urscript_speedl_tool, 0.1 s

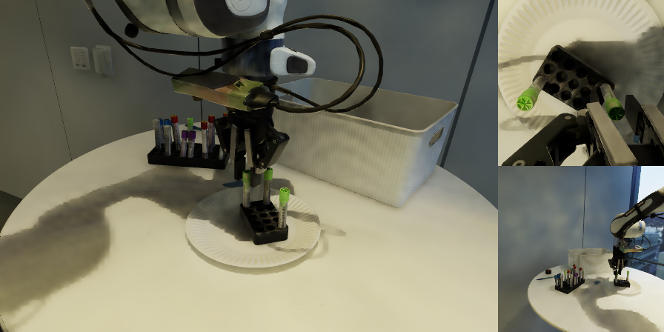R 4 261 500, -1 100 0, -76 0 64, 30. Camera 346, 1 44 90, 100 -3 0

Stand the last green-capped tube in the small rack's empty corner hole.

speedl(in_tool([0.008, 0.000, -0.075, 0.01, 0.02, 0.00]), a=5)
rq_move(169)
